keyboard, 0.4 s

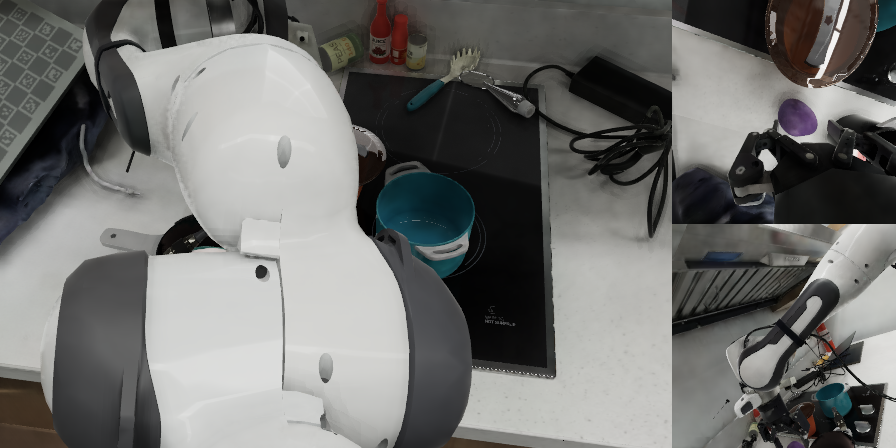R -116 712 675, 0 100 -2, 18 -2 -98, 85. Camera 758, 0 76 65, 100 1 0

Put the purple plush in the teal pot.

> r1 x1
